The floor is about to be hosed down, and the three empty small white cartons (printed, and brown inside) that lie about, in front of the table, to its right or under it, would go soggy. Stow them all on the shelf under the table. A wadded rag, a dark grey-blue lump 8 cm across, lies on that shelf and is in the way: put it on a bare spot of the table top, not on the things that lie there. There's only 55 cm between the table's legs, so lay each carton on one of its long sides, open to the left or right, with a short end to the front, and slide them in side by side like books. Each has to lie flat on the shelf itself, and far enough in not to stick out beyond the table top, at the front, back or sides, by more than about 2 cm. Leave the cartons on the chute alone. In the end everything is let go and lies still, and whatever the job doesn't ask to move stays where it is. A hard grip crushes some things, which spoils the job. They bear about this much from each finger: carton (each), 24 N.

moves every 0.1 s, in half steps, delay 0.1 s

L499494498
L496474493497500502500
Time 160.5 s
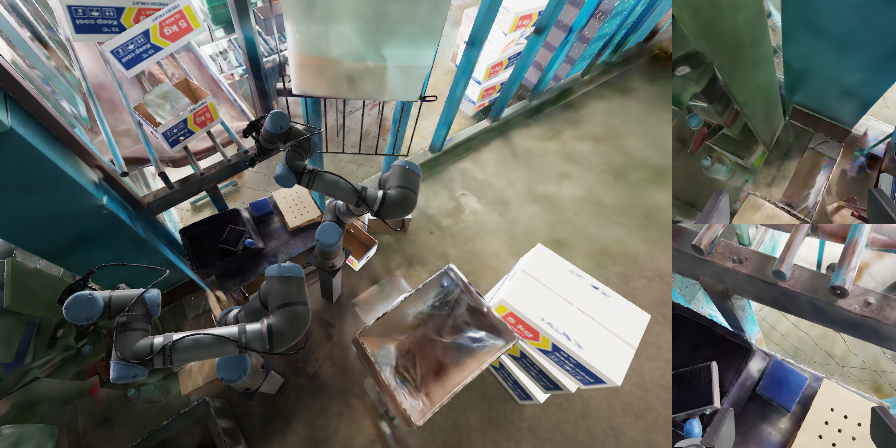C560 R422756474458587526554501584088 L323754319458587526552499585088

L493446486493500507500
L490414478489500512500
L490388473486500514500
L491362468482500517500
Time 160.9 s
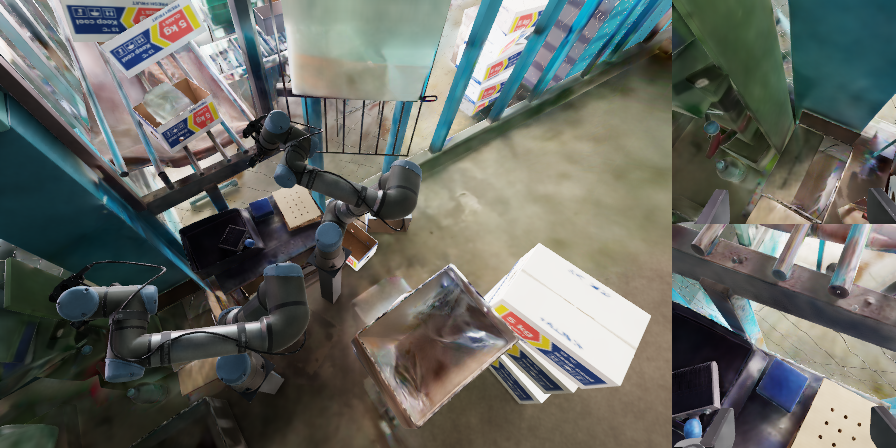C560 R422756474458587526554501584088 L322743317454586522552506585088

L497344463479500519500
L506328462478498522500
L516314458475496524500
L527306458474496527500
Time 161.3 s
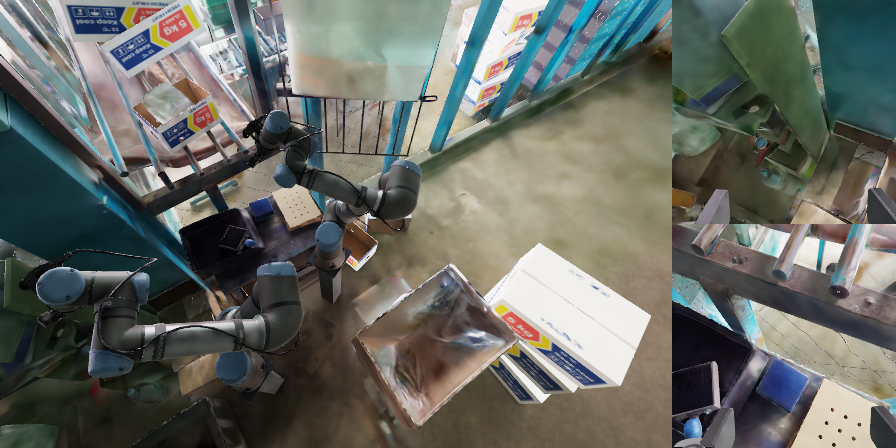C560 R422756474458587526554501584088 L322715310443582511550523584088

L540302459472496526500
L554302462472494526500
L568306465472494526500
L582316467472492526500
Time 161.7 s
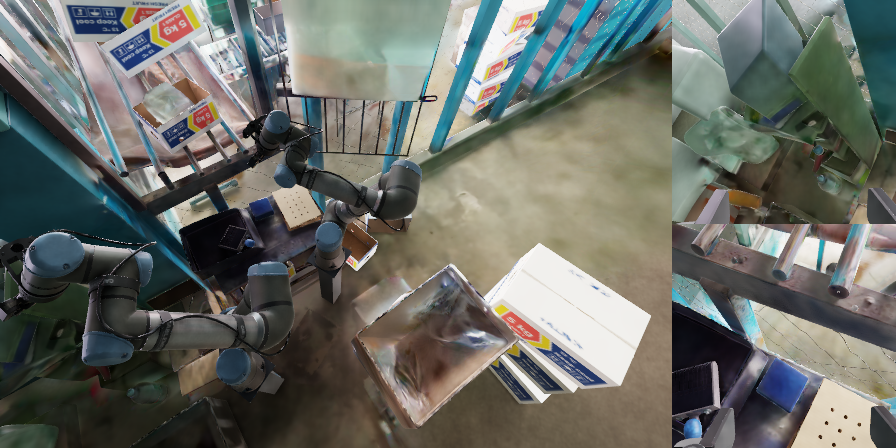C560 R422756474458587526554501584088 L329679303430572496541545579088

L591326471473492525500
L598340474475490524500
L602354476475490524500
L605372481477490523500
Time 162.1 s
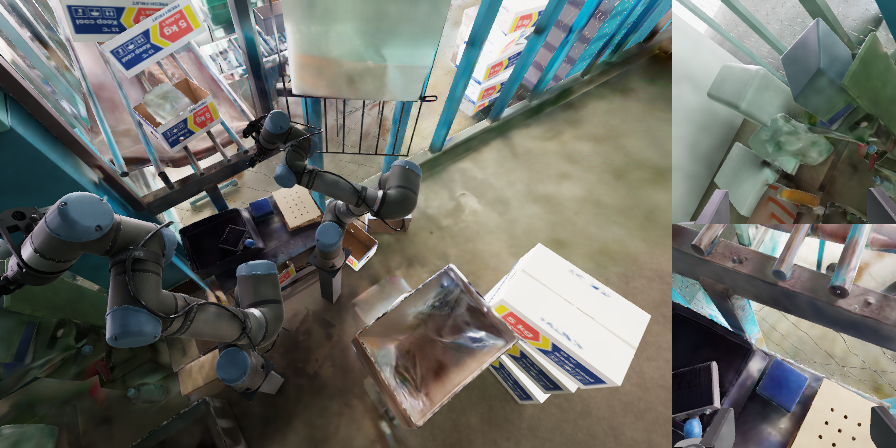C560 R422756474458587526554501584088 L346648298421558481529563572088

L604390484477490520500
L601408486481490518500
L593424489482490517500
L581440492486492514500
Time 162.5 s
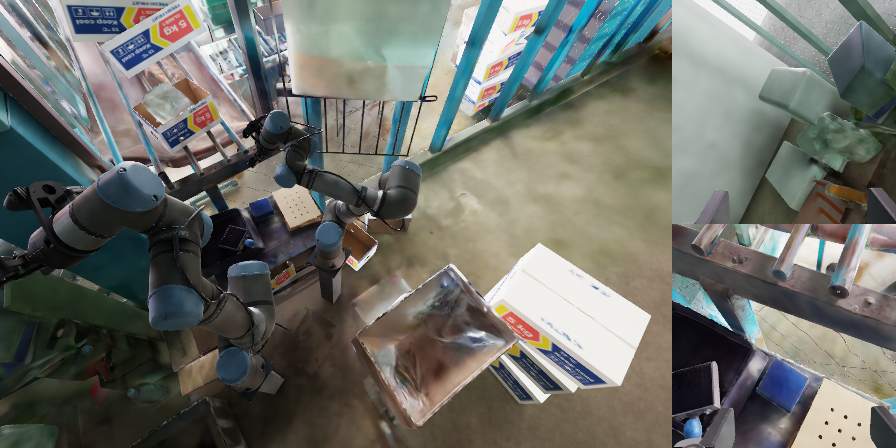C560 R422756474458587526554501584088 L365628295416544469515575564088

L566454495488492511500
L547468495491494508500
L528482496495496503500
L511494498
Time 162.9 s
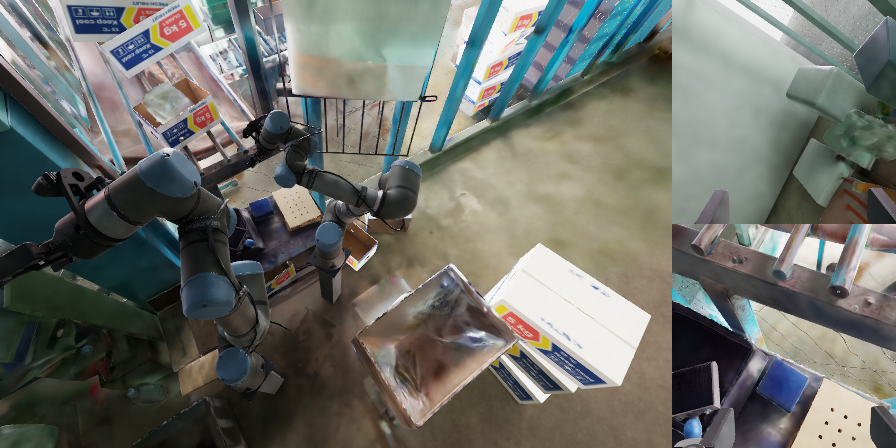C560 R422756474458587526554501584088 L376620294415536462507580559088

L506496501
hold
hold
hold
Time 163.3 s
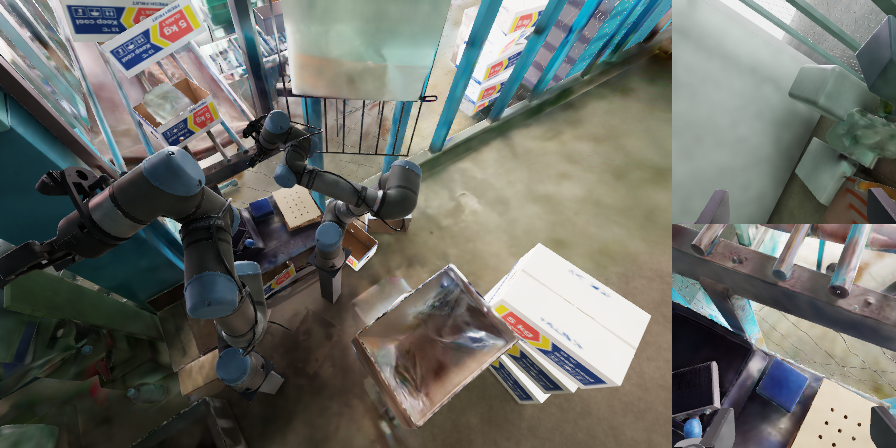C560 R422756474458587526554501584088 L378619294415535462507581559088

hold
L517484501499498510500
L573440502499488532500
L664386509500476562500
L768344524503468594500
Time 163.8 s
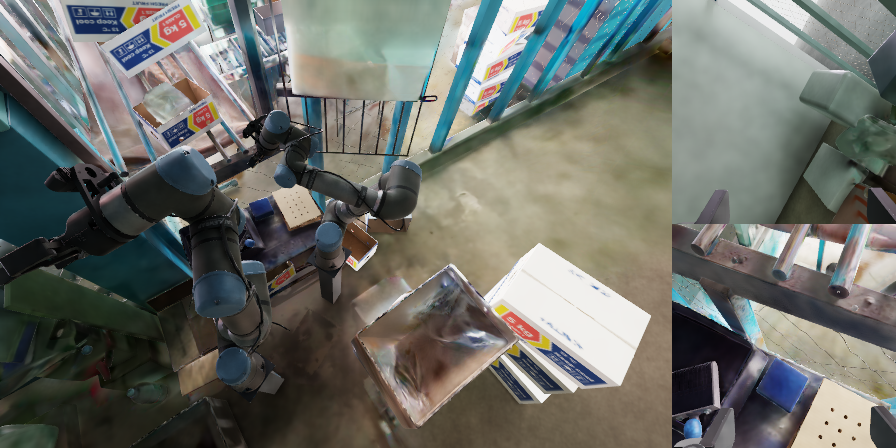C560 R422756474458587526554501584088 L381617294413530460501581559088

L701394520500478569500
L757406540502478583500
L839424570502478604500
L810436566503482594500
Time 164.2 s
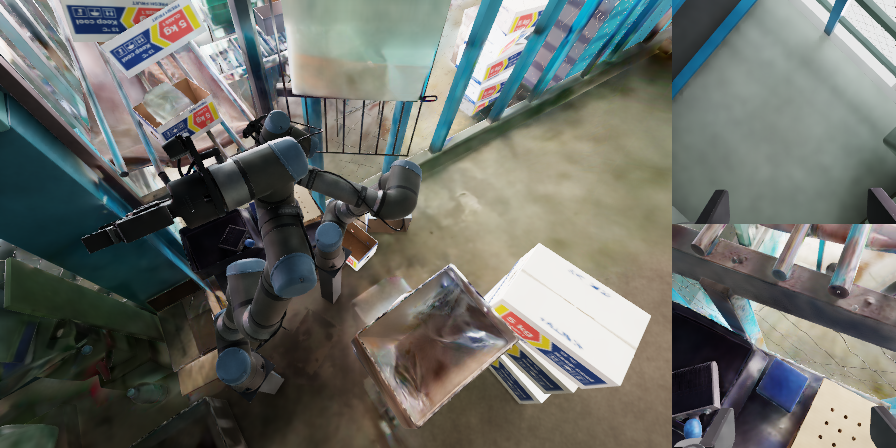C560 R422756474458587526554501584088 L418595298416491447457571556088

L827484583502488597500
L858536606500492608500
L827538598499494597500
L788582597496500589500
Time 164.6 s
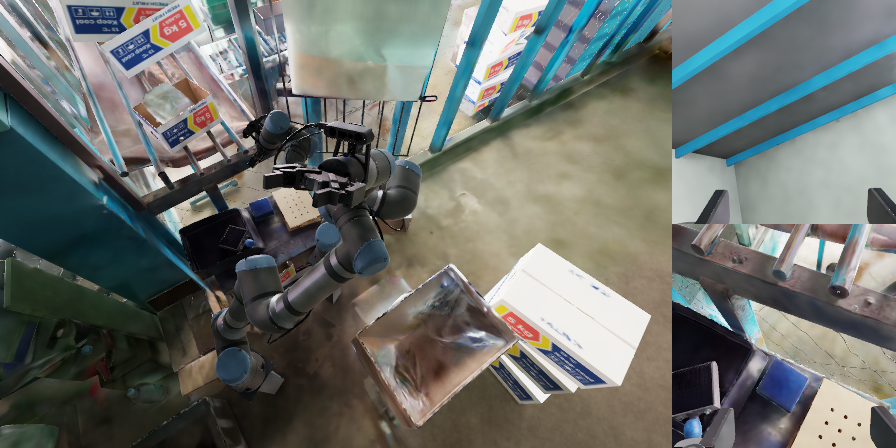C560 R422756474458587526554501584088 L493590317453437439414516549088

L764608598495504583500
L737602590495502575500
L661592566494502552500
L601566543496502534500
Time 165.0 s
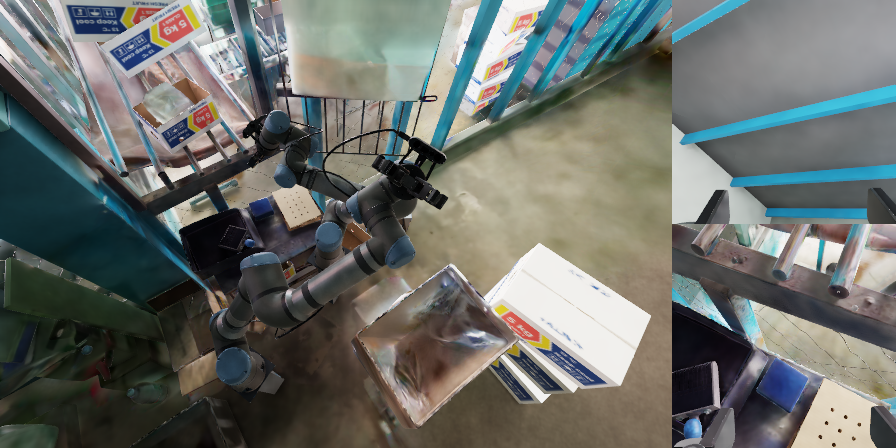C560 R422756474458587526554501584088 L536606332486421441417477550088

L582554537497504528500
L524516511500502507500
L503502501
L503502501
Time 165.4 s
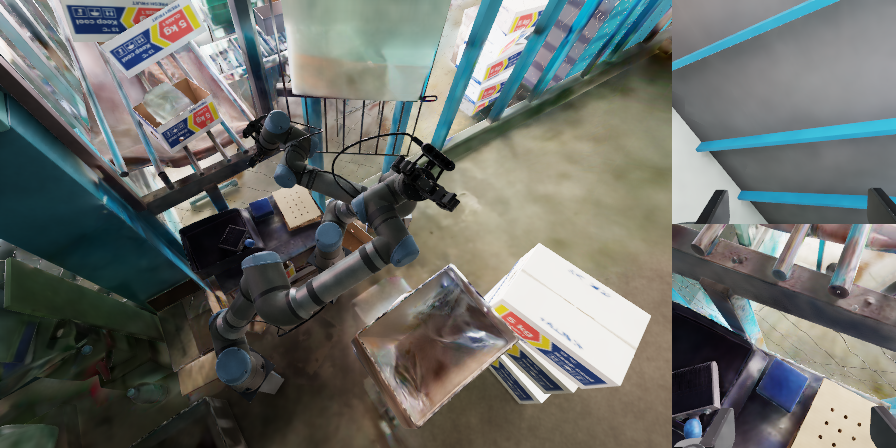C560 R422756474458587526554501584088 L547613337496418442421467552088

hold
hold
L504500499498500504500
L512504504495504511500
L525508509489508524500
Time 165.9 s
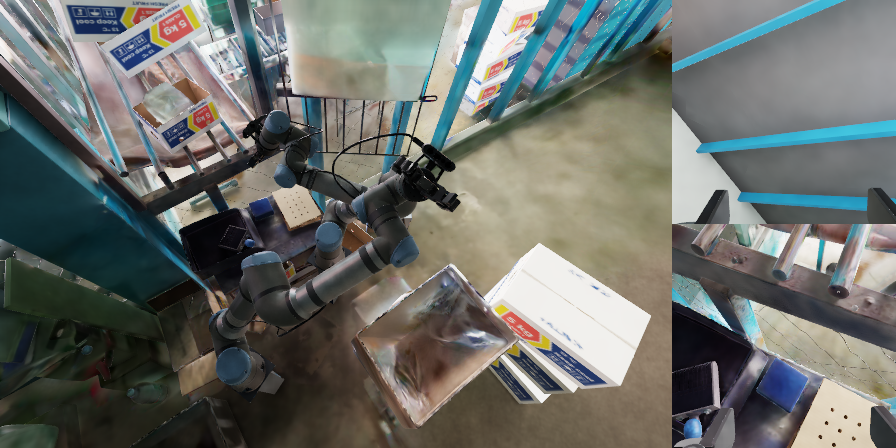C560 R422756474458587526554501584088 L548613337497418443422467552088

L538516513485512536500
L548528514479514548500
L553546515474518555500
L553570515469522562500
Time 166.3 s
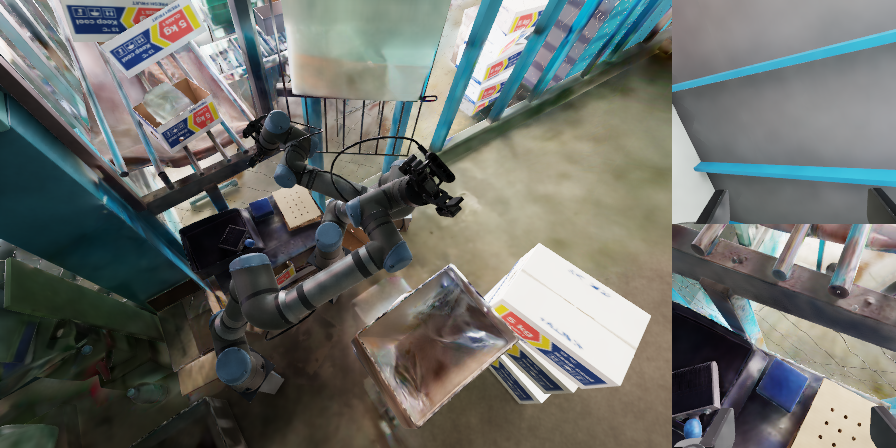C560 R422756474458587526554501584088 L555617340513414451435456562088

L549594513465522566500
L542620508462522569500
L531646503459522573500
L518668498457522572500
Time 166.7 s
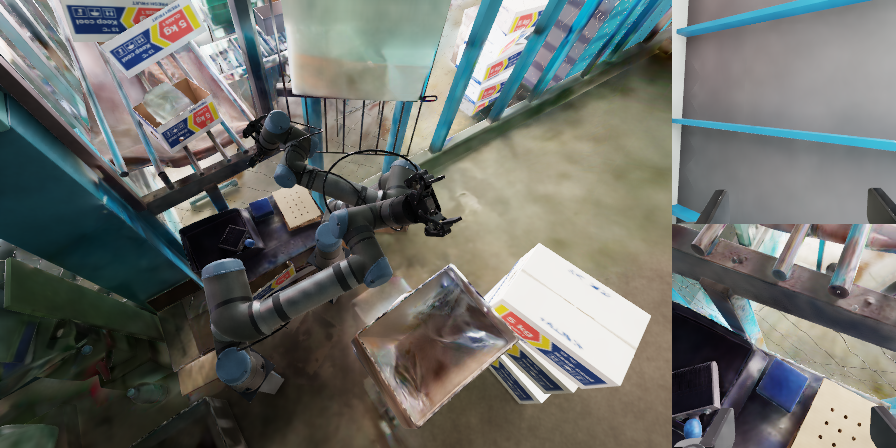C560 R422756474458587526554501584088 L563632342540415465461450577088

L502688492455520570500
L485698484458518566500
L471702481459514561500
L461694478461512557500
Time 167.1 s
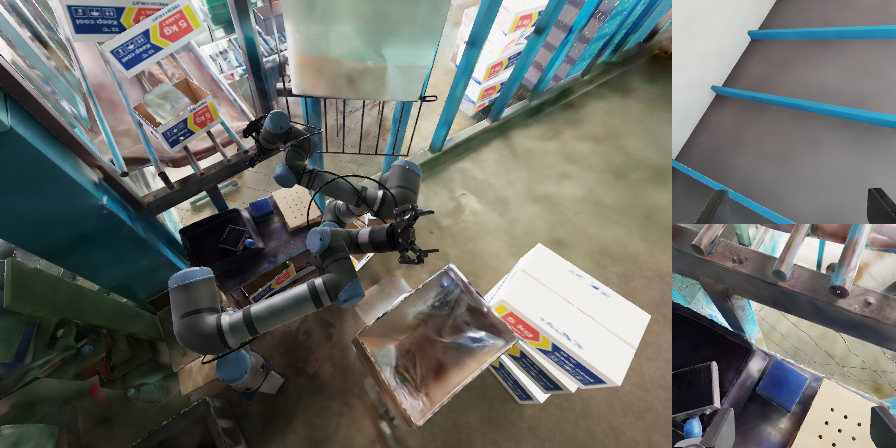C560 R422756474458587526554501584088 L563669340573435480495465594088

L457676478466508549500
L458648480472508540500
L463616484479506530500
L476572489486504519500
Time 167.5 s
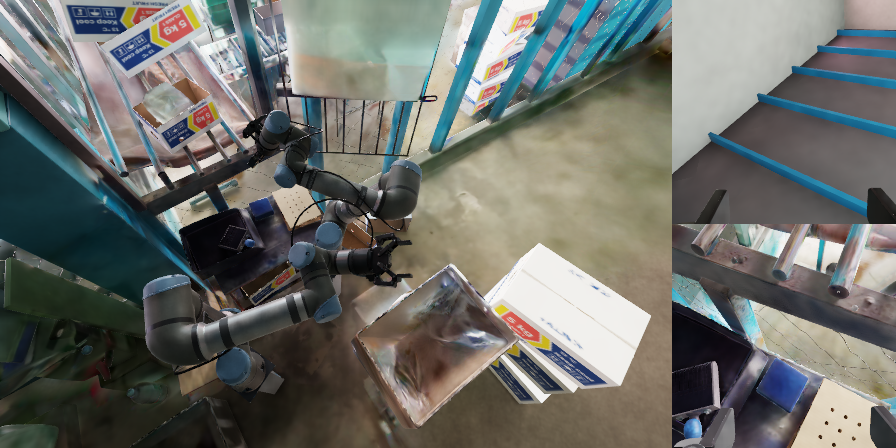C560 R422756474458587526554501584088 L556699337589456487507486599088

L489534495494500509500
L497510499
hold
hold
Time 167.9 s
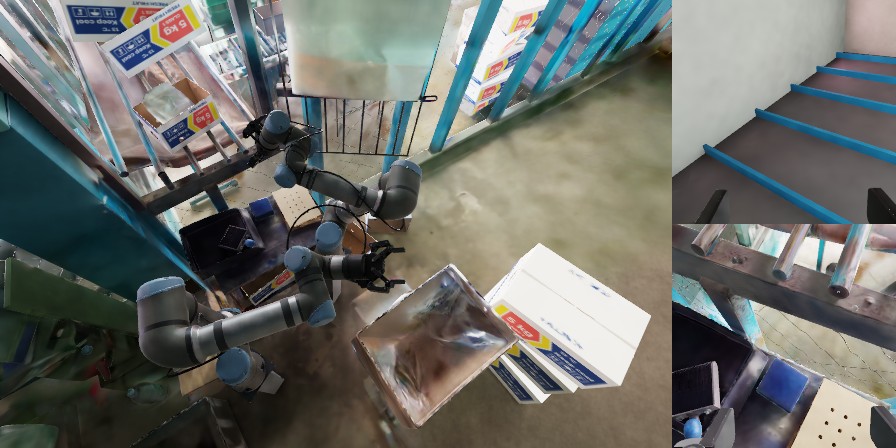C560 R422756474458587526554501584088 L554705336591461488509491599088

hold
L508554516498500511500
L517694565485494539500
L500888623464488576500
L490818598469488562500
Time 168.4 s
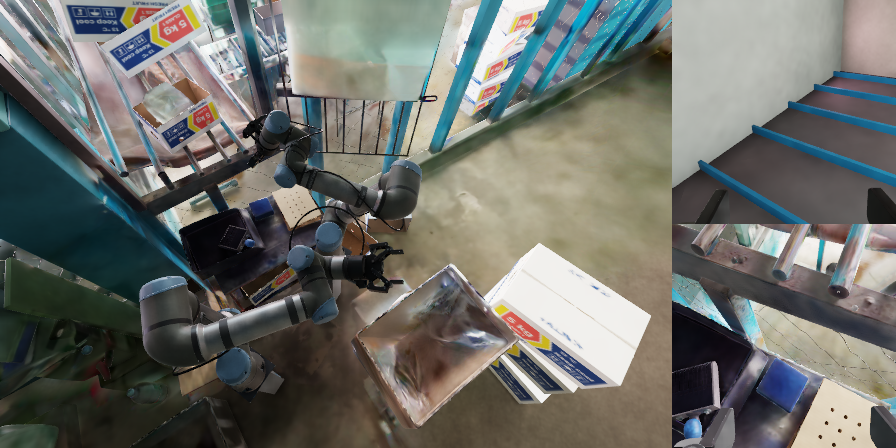C560 R422756474458587526554501584088 L555725342596474492508497600088

L423898594454486576500
L438736548471492546500
L337926558439482586500
L390736518463488549500
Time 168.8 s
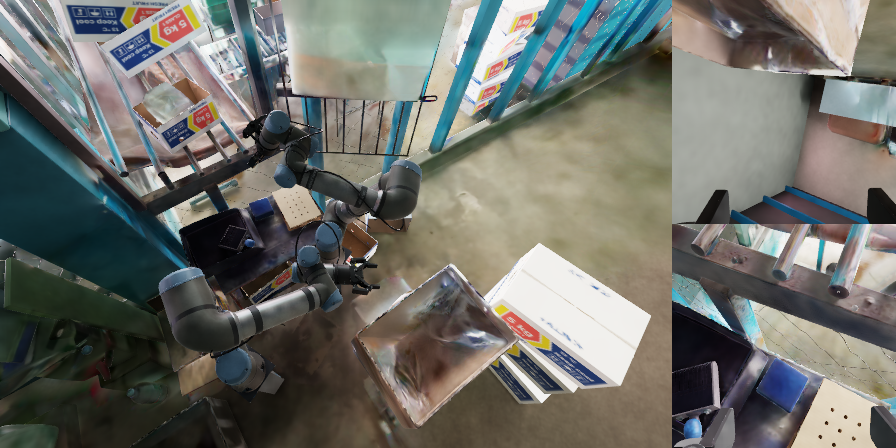C560 R422756474458587526554501584088 L545788358599515501496523597088

L408688513472490538500
L356706478458488545500
L359700479459488544500
L241800425425476571500
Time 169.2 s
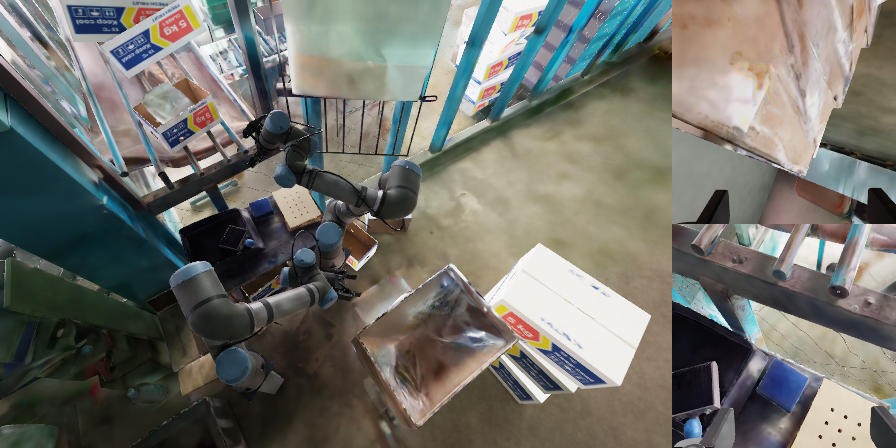C560 R422756474458587526554501584088 L521830358590544500479542588088

L360640444458486535500
L267698384429476556500
L306628374438480544500
L327612387446482541500
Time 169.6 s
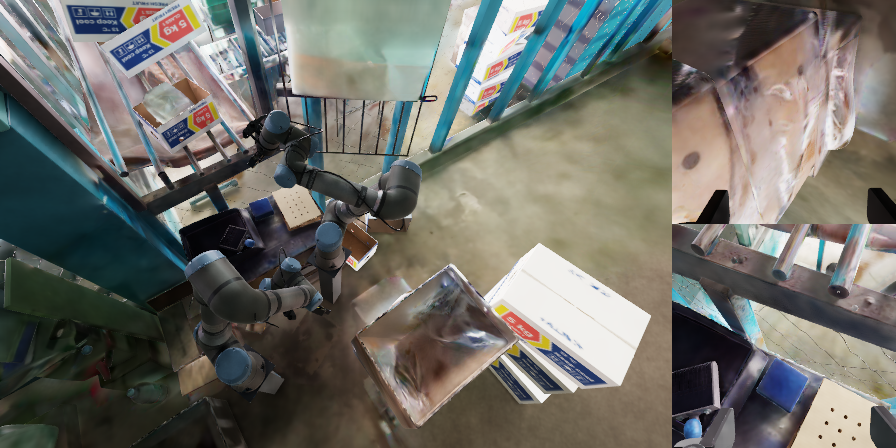C560 R422756474458587526554501584088 L486865344572568489453560565088

L414544435472490519500
L474512479492496506500
L477510484493496504500
hold
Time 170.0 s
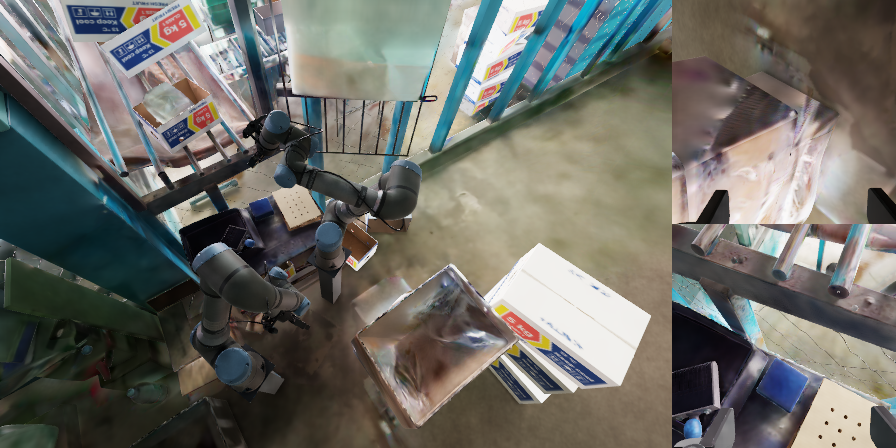C560 R422756474458587526554501584088 L468875331563575480440564549088

hold
hold
L489512517506498501500
L457540562522490504500
L408578621547478512500
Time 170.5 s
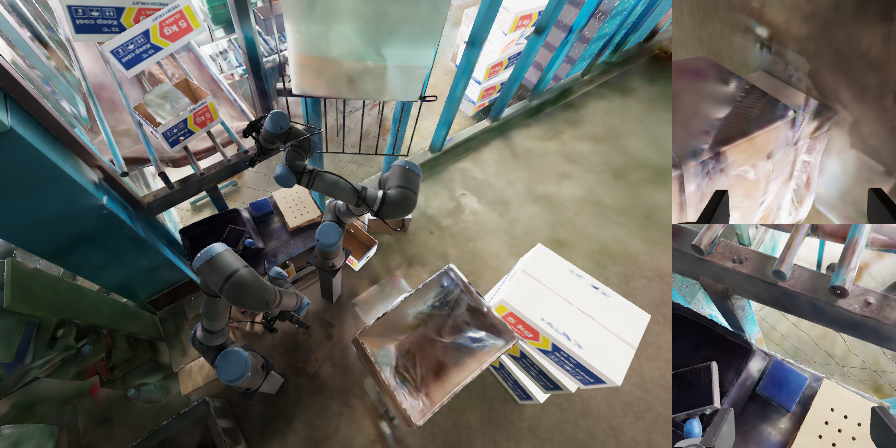C560 R422756474458587526554501584088 L468875331563575480440563549088

L350604664566468523500
L296610674574462535500
L258598656570460545500
L251578617559460549500
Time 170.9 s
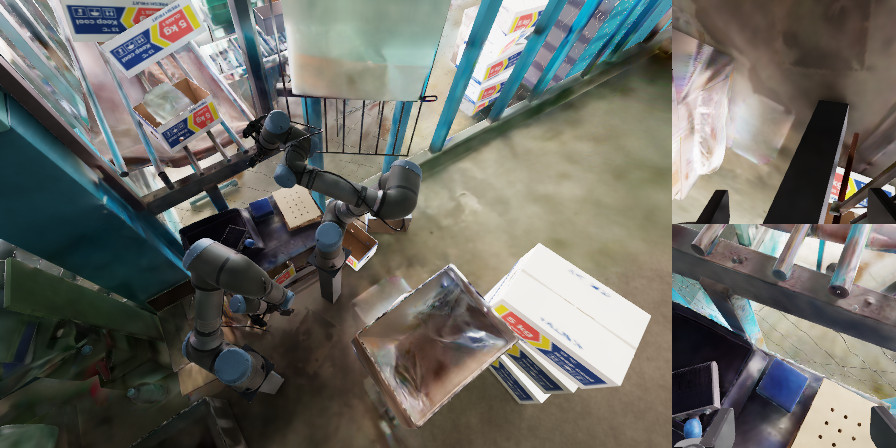C560 R422756474458587526554501584088 L439894361550583525422530555088

L282556573543466546500
L351532536525478531500
L428514511510490515500
L481504501
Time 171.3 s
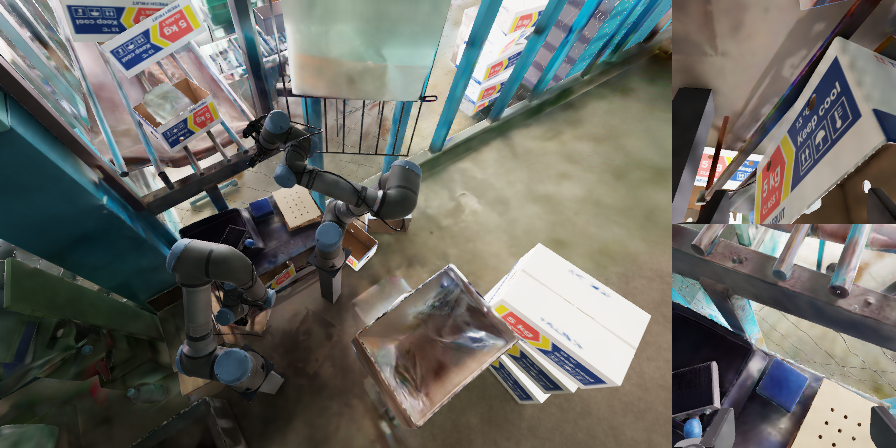C560 R422756474458587526554501584088 L404903374522582553409497542088

hold
hold
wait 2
L504518517
L517558551502502499500
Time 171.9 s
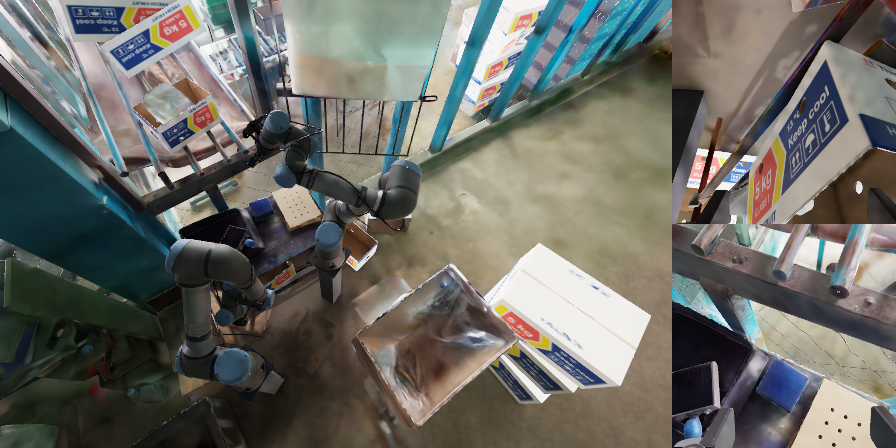C560 R422756474458587526554501584088 L403903374520582553409496542088

L529596579503504498500
L528594571
L514552536
L505516511
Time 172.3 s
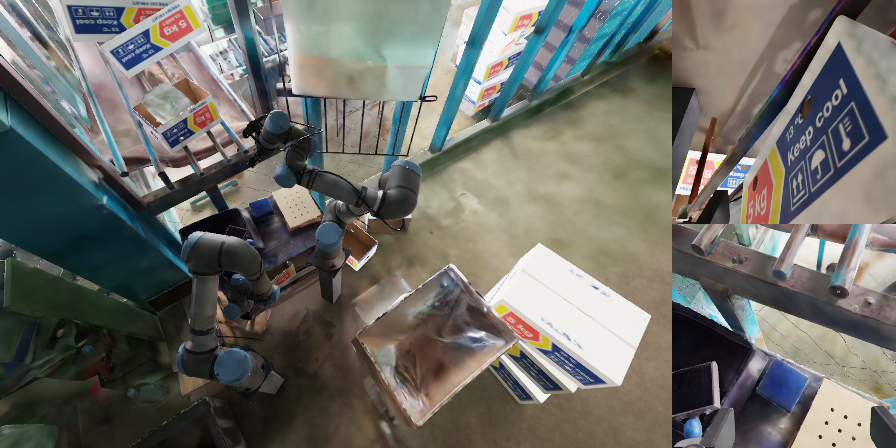C560 R422756474458587526554501584088 L407917385522581554410496543088

hold
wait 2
L513500498
L550498493498504497500
L593496481494508494500
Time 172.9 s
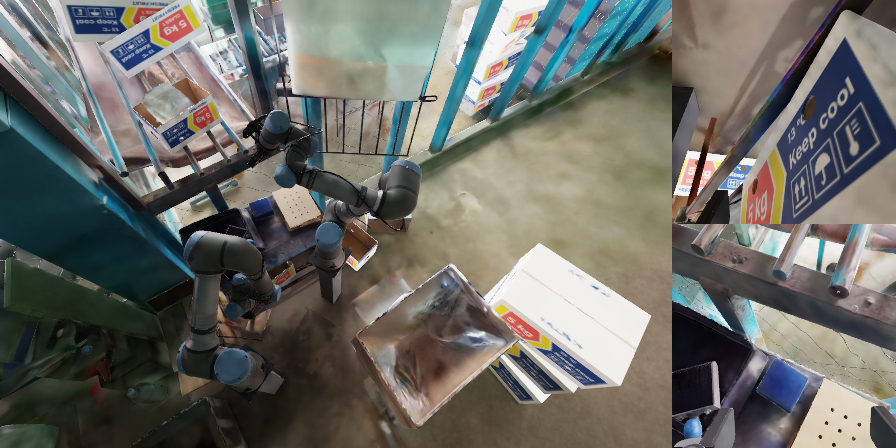C560 R422756474458587526554501584088 L407918386522581554410496543088

L617494473491510494500
L612492469492508496500
L578494477495506496500
L538496489
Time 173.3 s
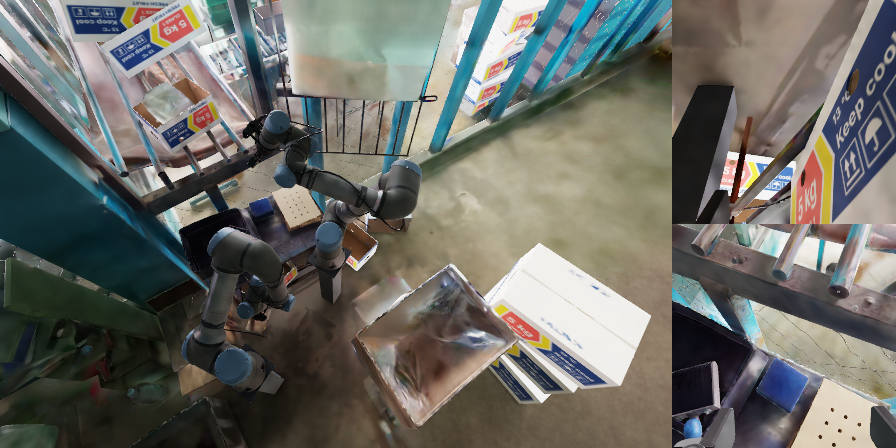C560 R422756474458587526554501584088 L427918381528583549412501548088

L511498498
hold
hold
hold
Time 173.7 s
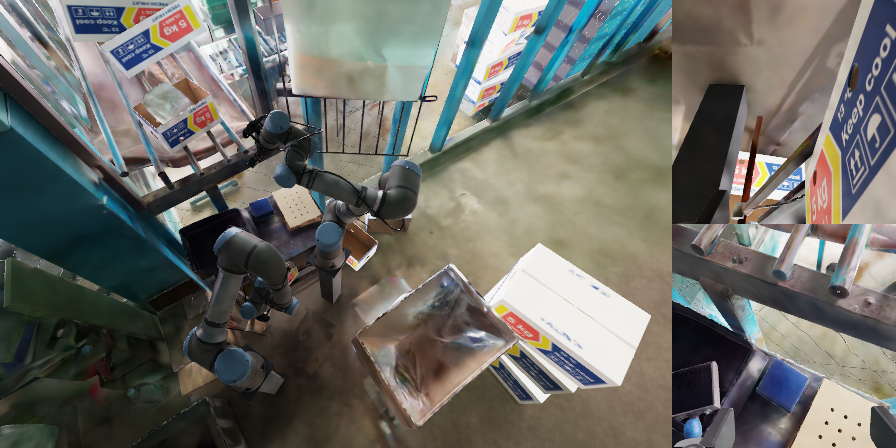C560 R422756474458587526554501584088 L430917380529583548413502549088

hold
L490500499499502503500
L465504494498508504500
L433508487498514504500
L416508482499516503500
L418508478499516503500
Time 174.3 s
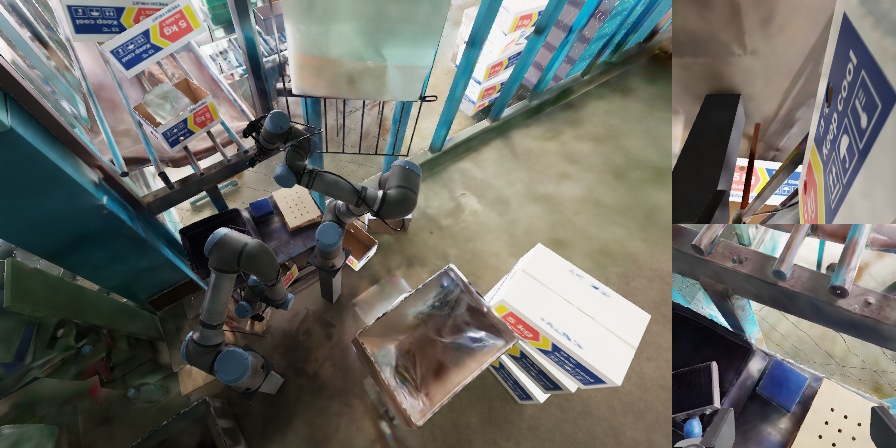C560 R422756474458587526554501584088 L423918379530584546415501553088

L443504483501512502500
L472504490500506500500
L494502494
hold
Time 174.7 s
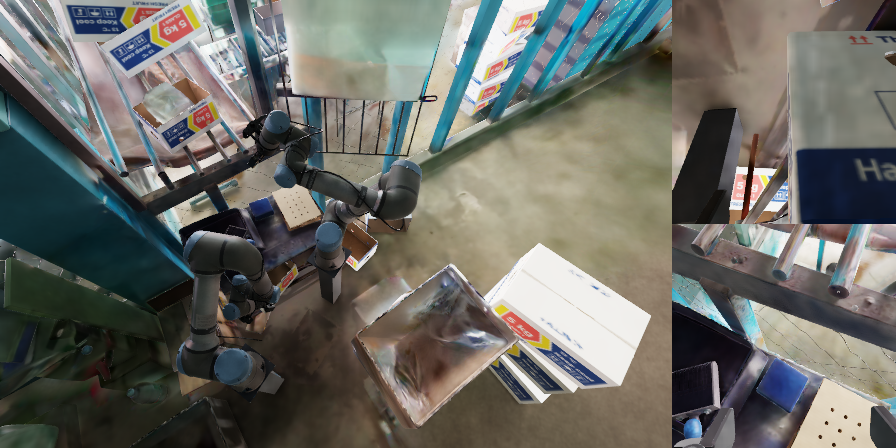C560 R422756474458587526554501584088 L414918376532584544419500559088

hold
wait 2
L500502500500500500460
L500500500500500500460
L500500500500500500460
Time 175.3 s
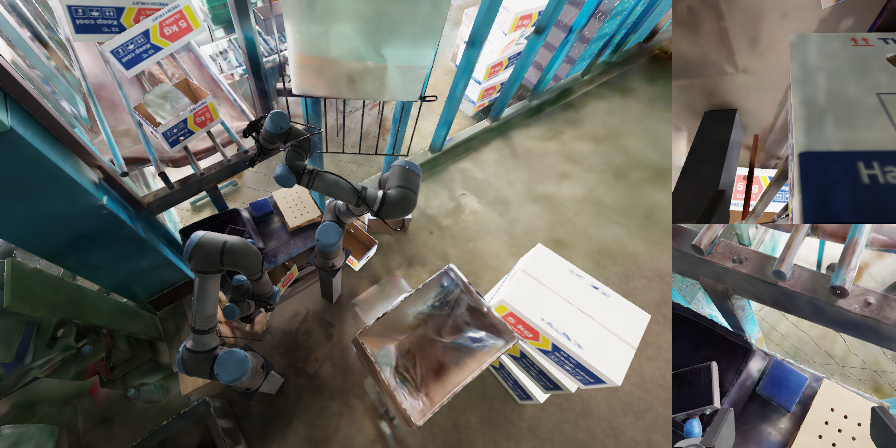C560 R422756474458587526554501584088 L414919376532584544419500559080

L500500500500500500460
L500500500500500500460
L500500500500500500460
L500500500500500500470
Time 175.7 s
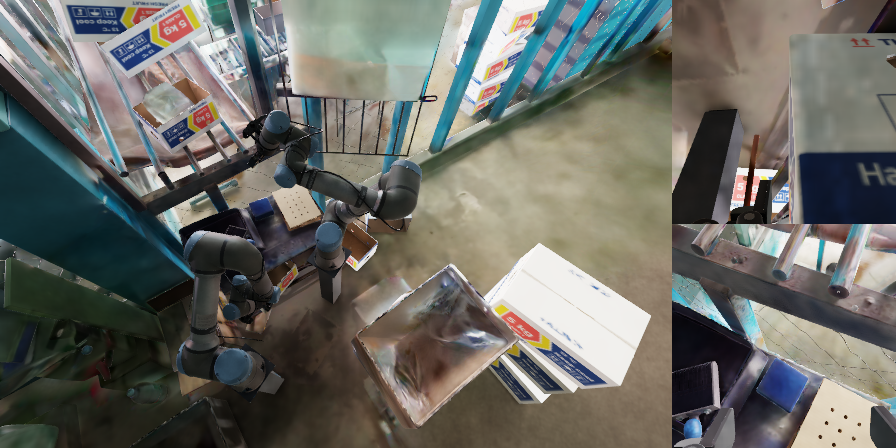C560 R422756474458587526554501584088 L414919376532584544419500559029

L500500500500500500486
hold
hold
hold
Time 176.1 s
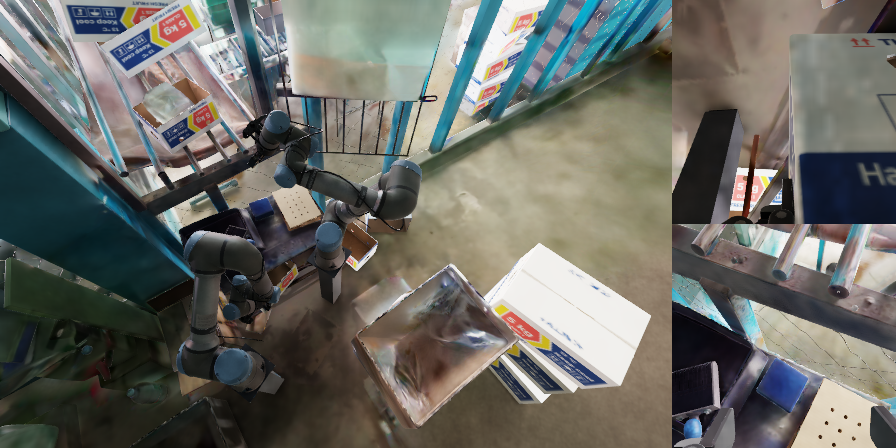C560 R422756474458587526554501584088 L414919376532584544419500559007

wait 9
L498500501503500505500
L498500501506500508500
L503488505507498510500
L508476509504494507500
L517478518502486503500
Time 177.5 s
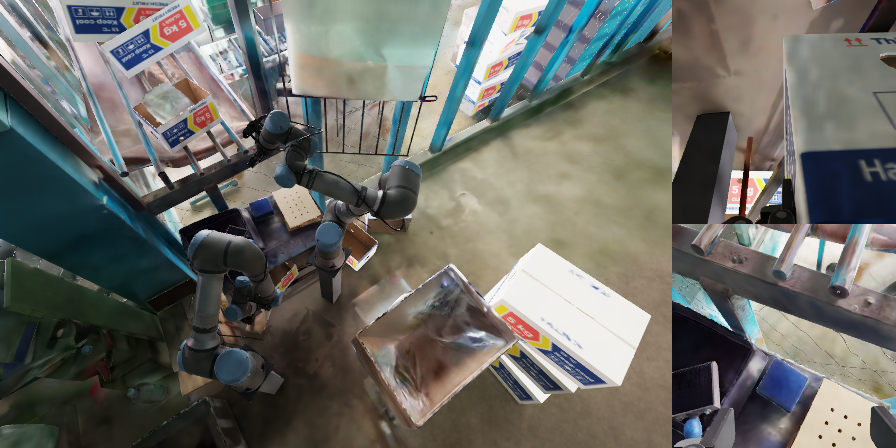C560 R422756474458587526554501584088 L414918376528584547419495558007

L520488523501482502500
L524496525500478500500
L515496516500486500500
L515498516500484500500
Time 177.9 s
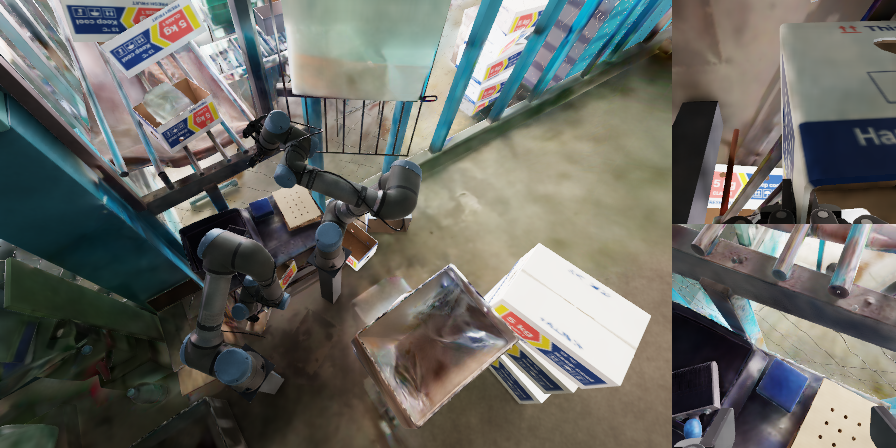C560 R422756474458587526554501584088 L417916380522584550413494549007

L517500518500484500500
L522500522502480499500
L523500523502478499500
L522500522500476500500
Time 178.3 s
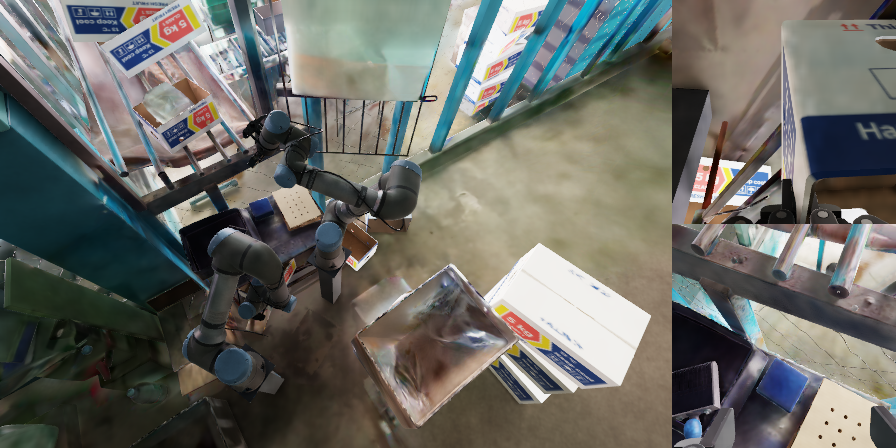C560 R422756474458587526554501584088 L420916383516584552408494539007

L519500518500478500500
L517500518500478500500
L517500518500478500500
L517500518500478500500
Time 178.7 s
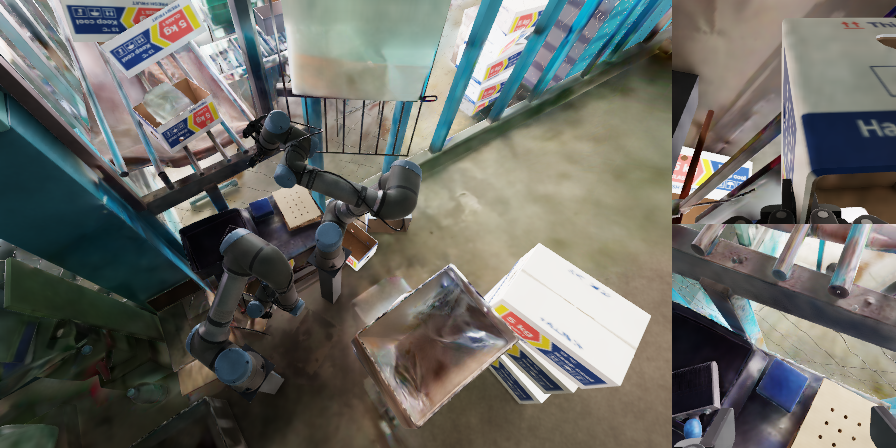C560 R422756474458587526554501584088 L424915386509584554404494526007

L513500516500480500500
L512502514500478500500
L512502514500480500500
L511502512500478500500
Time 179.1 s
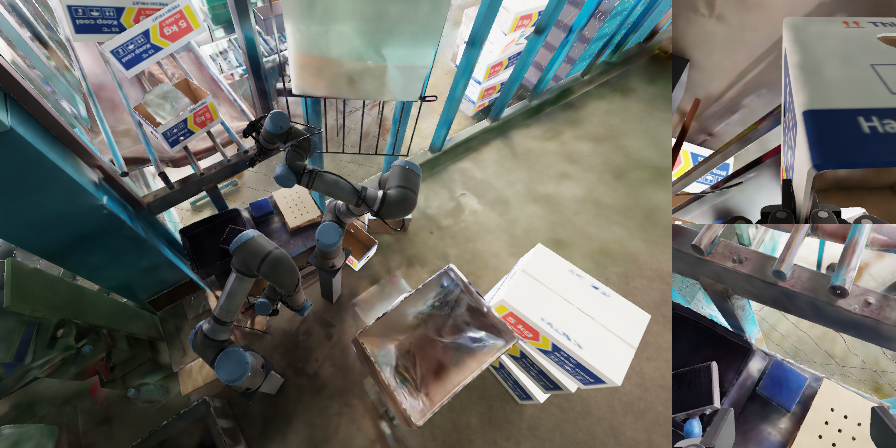C560 R422756474458587526554501584088 L426915389502584555401494514007

L508500512500480500500
L508500512500478500500
L507500510500478500500
L507502510500478500500
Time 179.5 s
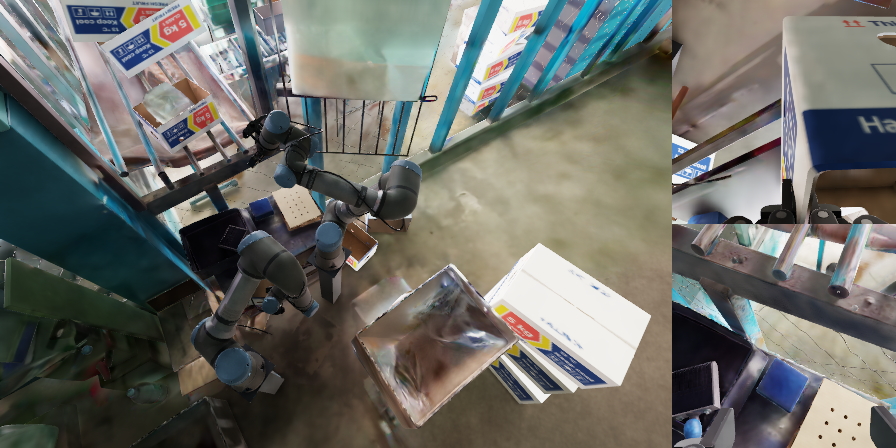C560 R422756474458587526554501584088 L428915391494584554400494499007

L506502508500480500500
L503502505498488501500
L501500504498484501500
L502500506500480500500
